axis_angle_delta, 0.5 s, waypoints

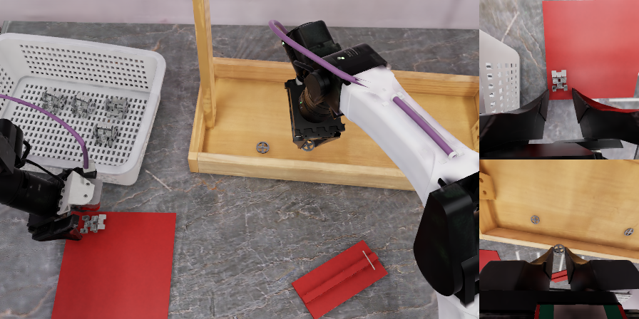R 420 -106 99, 35 6 -94, 14 -99 -1, 24. L 284 288 26, 1 -61 -79, -100 -4 2, 49. Camera -23 -3 841, 47 2 -88, 3 -100 0

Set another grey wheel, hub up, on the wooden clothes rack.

right position: -1.7 3.8 -0.8; rotation: -0.06 -0.75 -0.66 3.6; gripper: 0.0
left position: 0.1 0.0 -0.1; rotation: -0.21 0.04 -0.98 0.3; gripper: 4.9
